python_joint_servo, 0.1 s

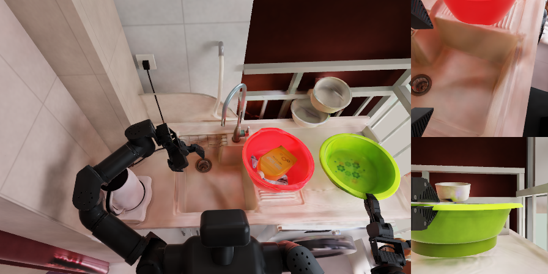R joints -110 -153 108 -98 -158 38 10, 242 -689 356, 99 -14 -1, -1 0 -100, 5. L joints 47 130 65 -101 34 -26 -73, 398 95 428, 2 -44 -90, -32 85 -42, 108. Camera -87 44 1366, 56 -1 -83, -3 -100 -2
right.servo_j([-1.927, -2.667, 1.877, -1.718, -2.765, 0.657, 0.183])
right.gripper.move(0.005)
left.servo_j([0.818, 2.271, 1.134, -1.757, 0.587, -0.447, -1.274])
left.gripper.move(0.108)

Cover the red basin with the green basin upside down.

right.servo_j([-1.927, -2.667, 1.874, -1.718, -2.765, 0.658, 0.186])
right.gripper.move(0.000)
